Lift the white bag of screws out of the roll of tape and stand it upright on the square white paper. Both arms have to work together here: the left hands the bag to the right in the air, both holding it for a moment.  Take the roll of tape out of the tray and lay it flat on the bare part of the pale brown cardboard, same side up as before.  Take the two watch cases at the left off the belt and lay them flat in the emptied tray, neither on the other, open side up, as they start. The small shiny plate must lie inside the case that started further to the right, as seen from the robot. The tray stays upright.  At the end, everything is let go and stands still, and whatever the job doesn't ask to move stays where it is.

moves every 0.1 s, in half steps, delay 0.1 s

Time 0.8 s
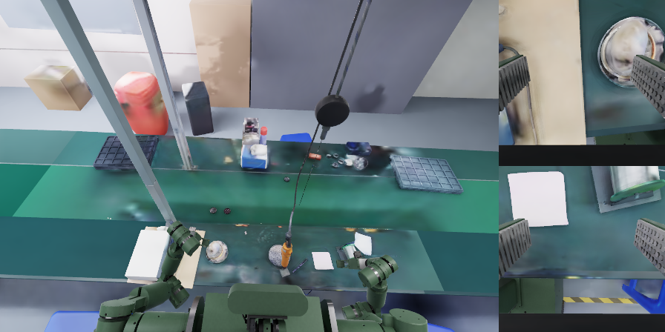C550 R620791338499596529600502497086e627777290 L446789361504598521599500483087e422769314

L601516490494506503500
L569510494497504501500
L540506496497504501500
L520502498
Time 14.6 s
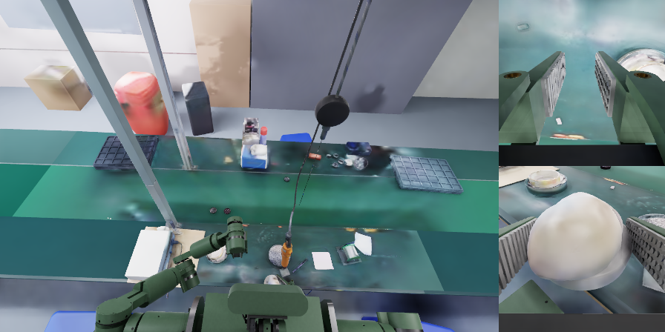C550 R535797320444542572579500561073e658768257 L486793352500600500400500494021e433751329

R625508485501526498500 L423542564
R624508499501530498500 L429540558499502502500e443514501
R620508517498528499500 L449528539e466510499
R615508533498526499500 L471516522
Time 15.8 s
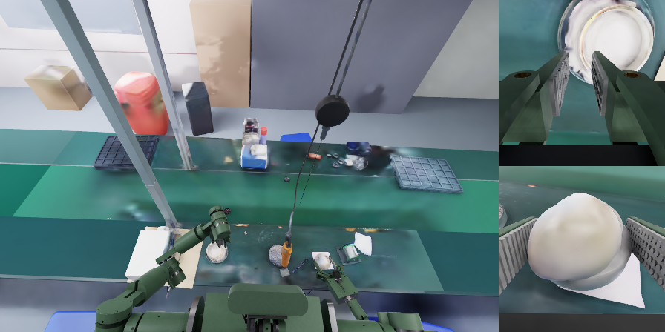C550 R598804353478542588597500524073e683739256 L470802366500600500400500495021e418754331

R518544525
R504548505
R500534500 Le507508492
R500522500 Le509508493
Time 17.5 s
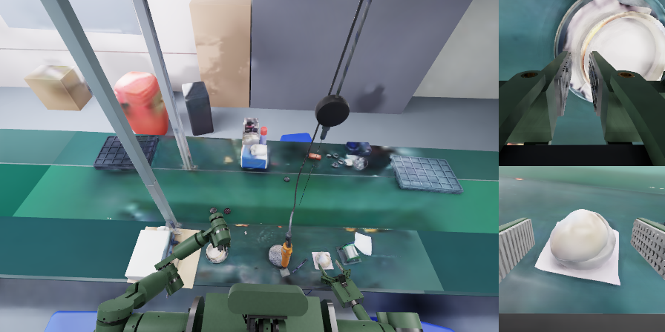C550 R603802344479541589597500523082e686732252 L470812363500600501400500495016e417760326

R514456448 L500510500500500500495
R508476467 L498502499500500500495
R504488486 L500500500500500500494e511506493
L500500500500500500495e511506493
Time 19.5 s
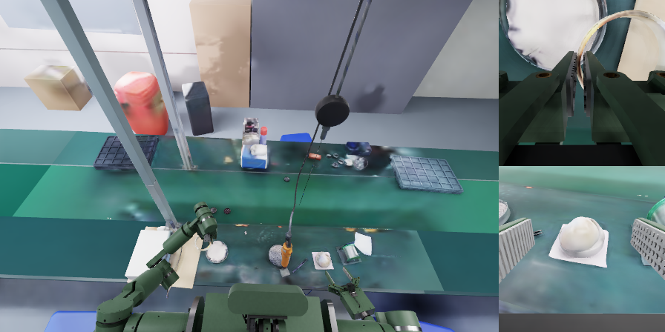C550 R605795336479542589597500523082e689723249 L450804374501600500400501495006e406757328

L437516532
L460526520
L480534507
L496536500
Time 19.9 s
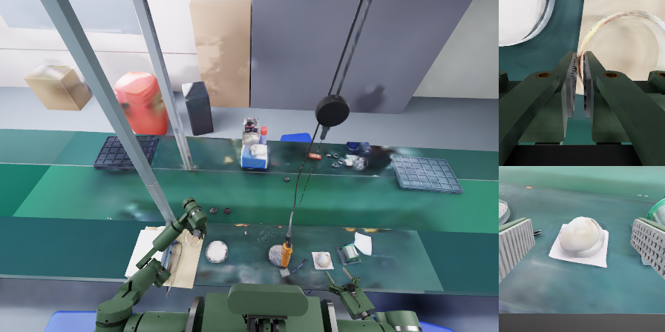C550 R605795336479542589597500523082e689723249 L440809379501600500400501495006e398756328

L498528499
L498520499
L500510500500500500516
L500502500500500500516
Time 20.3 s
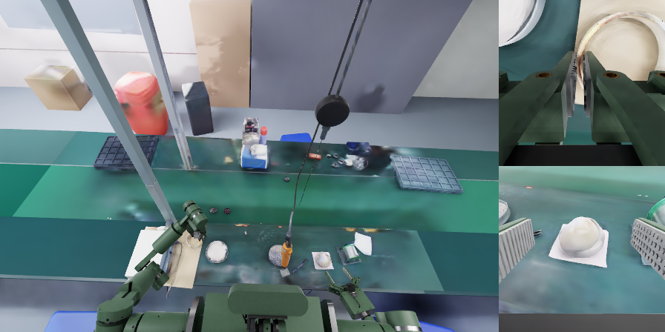C550 R605795336479542589597500523082e689723249 L440814379501600500400501495008e397758326

L500500500500500500513
hold
hold
hold
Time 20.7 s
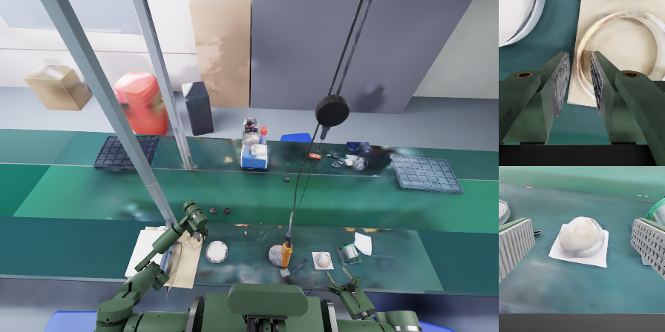C550 R605795336479542589597500523082e689723249 L440814379501600500400501495020e397758327

L500486500
L500470500
L501458505
L502450508
L511462541504500500540
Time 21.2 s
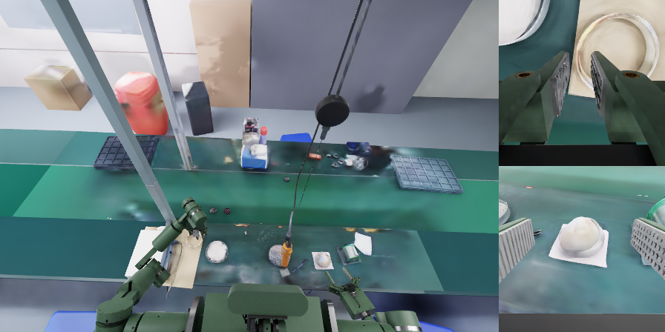C550 R605795336479542589597500523082e689723249 L440805379500600500400500495020e399754330

L519478574506500501540
L523488595506498501529
L525494610509498501509
L525498615511500502500
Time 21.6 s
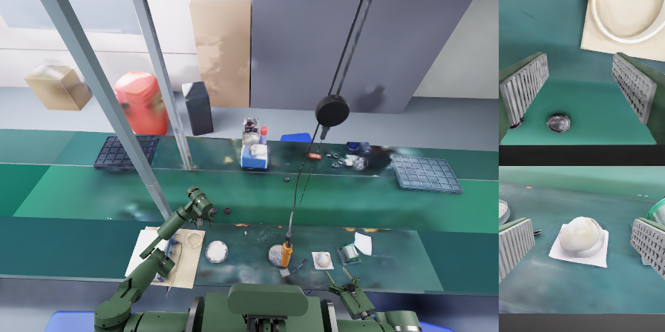C550 R605795336479542589597500523082e689723249 L445803399500600506400500494060e406743337

L526502613509500501500
L524506600508500502500
L522510592508500502500
L516508563
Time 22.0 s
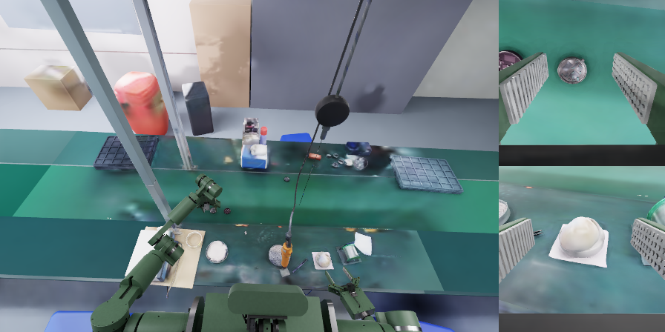C550 R605795336479542589597500523082e689723249 L450806422499599512400500495060e417728344

L508504537503500499500
L506502517
hold
hold
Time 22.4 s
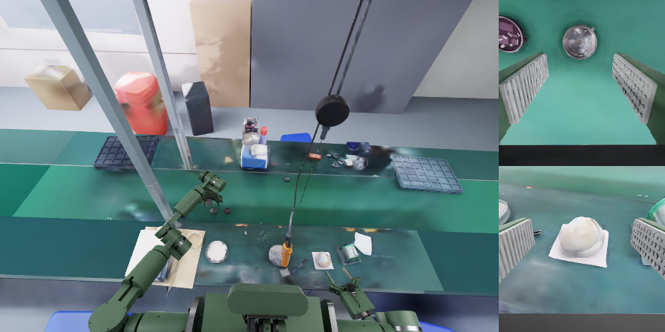C550 R605795336479542589597500523082e689723249 L451806427499599513400500495060e424720345

hold
L500510496500500500495
L501524494502500501495
L500542493500498500492
L500552493
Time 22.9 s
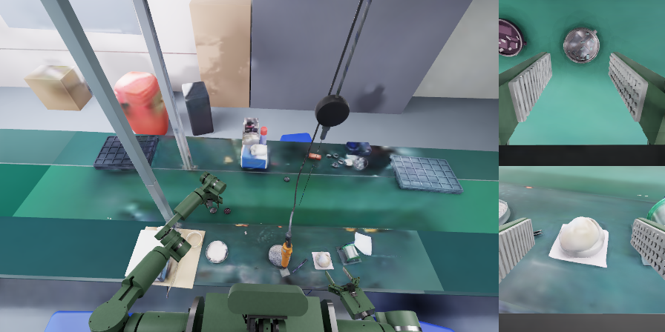C550 R605795336479542589597500523082e689723249 L451811426499599514400500495053e423723345

L500536496
L499520497e499516495
L501508498502500501495e498514496
L501502498500500500495e495512497
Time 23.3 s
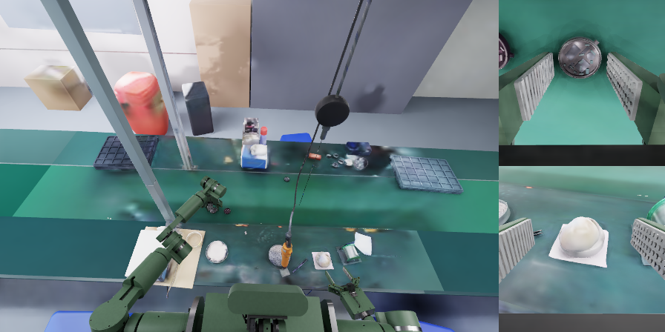C550 R605795336479542589597500523082e689723249 L452816426499599514400500495049e424725344

L498502499500500500492
L500500500500500500492
L500502500500500500492
L502498501500500500492
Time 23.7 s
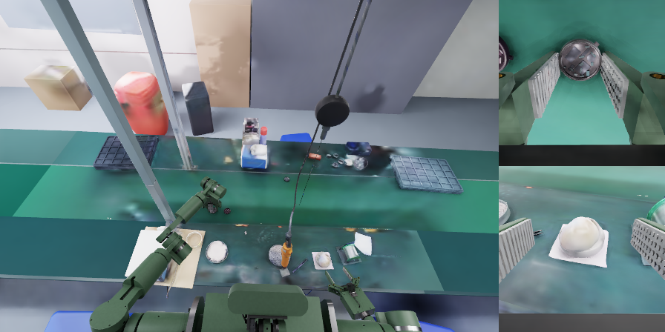C550 R605795336479542589597500523082e689723249 L452816426499599514400500495039e424726344

L500502500500500500495
L500500500500500500495
L498502499500500500506
hold
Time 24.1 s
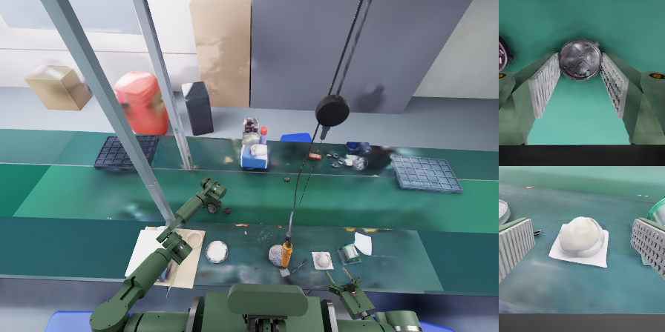C550 R605795336479542589597500523082e689723249 L452816426499599514400500495039e424726344

hold
hold
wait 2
L500484500
L500470500
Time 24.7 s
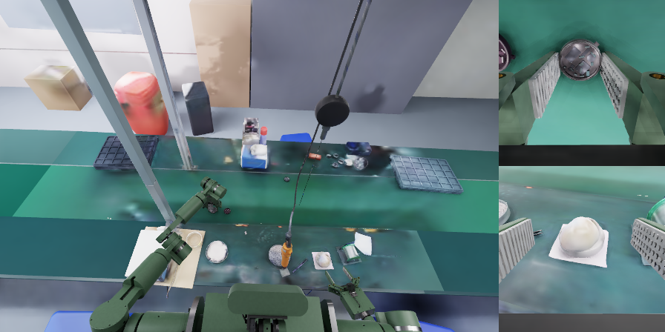C550 R605795336479542589597500523083e689723249 L451815425499599514400500495039e423727344

L501456494
L502448485
L510464448
L517478412
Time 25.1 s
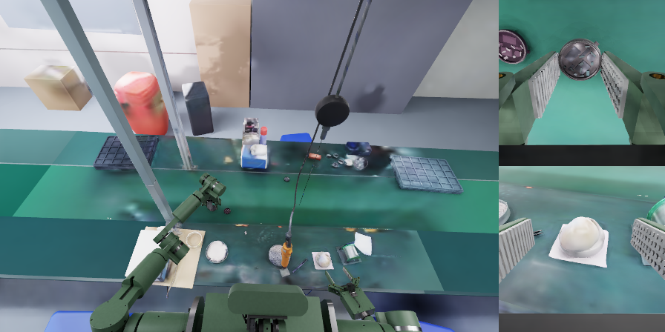C550 R605795336479542589597500523083e689723249 L453805420499599514400500495039e419732342

L520496396
L523500386
L522504380
L523506383
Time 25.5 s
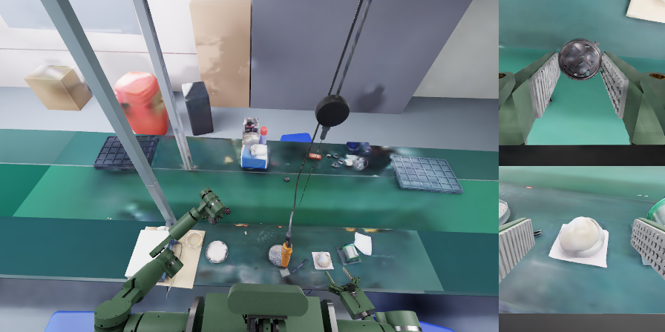C550 R605795336479542589597500523083e689723249 L457804395499599514400500494039e413749334

L521506387
L522506392
L518514415
L514524434
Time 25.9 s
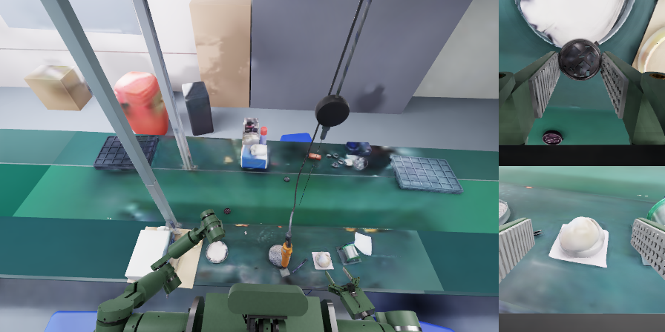C550 R605795336479542589597500523083e689723249 L461805373499599514400500495039e413761325

L506532466
L501540491
L498532499
L498522499
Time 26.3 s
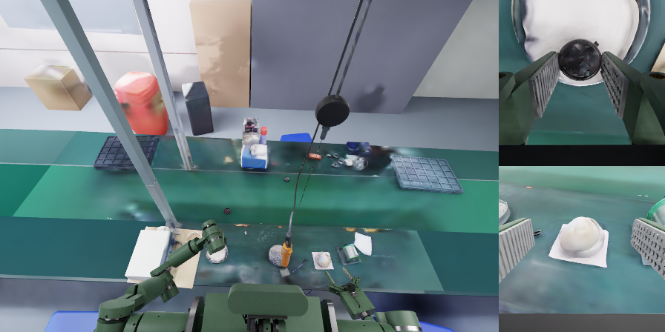C550 R605795336479542589597500523083e689723249 L462812369499599514400500495039e412765320

L498510499500500500514
L499502497500500500509
L501500498500500500506e510506492
Le509506493
